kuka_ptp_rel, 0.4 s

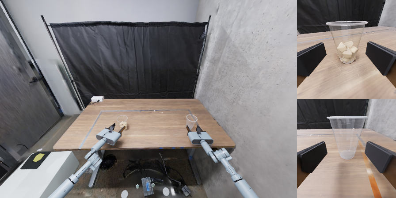R joints 118 -65 -108 -77 -6 18 36, 700 -402 71, 98 0 -20, 0 -100 -1, 88. L joints -97 -84 117 -90 29 12 -36, 690 246 81, 92 -32 -20, -33 -94 0, 88. Base. Camera 69 2 749, 85 -1 -52, 0 -100 2

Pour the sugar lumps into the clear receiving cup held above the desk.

R: PTP_REL {A1 -0.58, A2 0.97, A3 0.02, A4 -2.85, A5 1.02, A6 1.93, A7 -0.25}
R: GRIP(87.5)
L: PTP_REL {A1 0.60, A2 1.42, A3 0.91, A4 -2.78, A5 -0.59, A6 1.81, A7 -0.36}
